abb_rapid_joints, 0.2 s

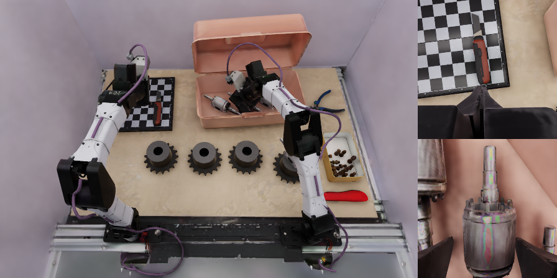R joints 19 141 122 -44 -12 -35, 528 -110 27, 35 34 -87, 81 -58 9, 74. L joints -5 91 81 -32 0 0, 436 269 207, 74 -6 -67, -8 -100 0, 0. Camera -145 12 977, 47 3 -88, 2 -100 -3
T_ROB_R: MoveAbsJ [18.7,140.8,121.9,-43.5,-11.7,-34.5], vmax, fine, tool0;
T_ROB_R: g_MoveTo 74.2;
T_ROB_L: MoveAbsJ [-4.7,90.8,81.0,-31.6,-0.3,-0.1], vmax, fine, tool0;
T_ROB_L: g_MoveTo 0.0;

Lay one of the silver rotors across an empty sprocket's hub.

T_ROB_R: MoveAbsJ [18.5,141.7,123.5,-42.5,-11.8,-34.6], vmax, fine, tool0;
T_ROB_R: g_MoveTo 74.3;
